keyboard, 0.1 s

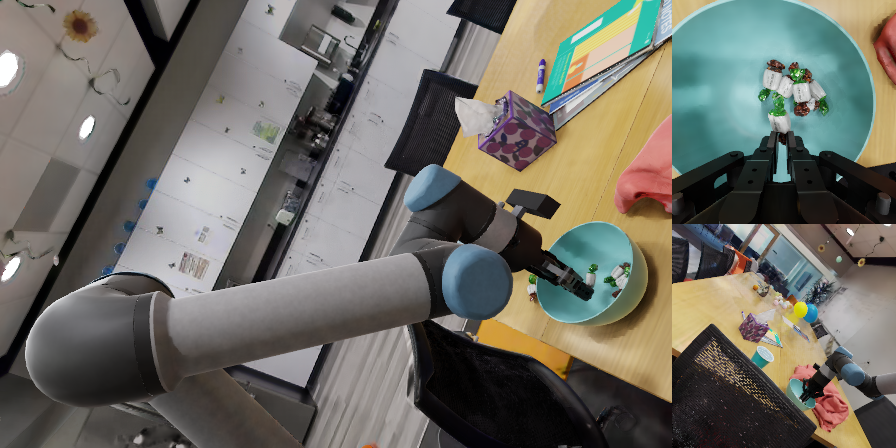R -159 501 529, -9 99 -9, 28 -6 -96, 8. Camera 568, -40 21 90, 46 89 0

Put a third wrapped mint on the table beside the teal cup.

> d1 r6 x8
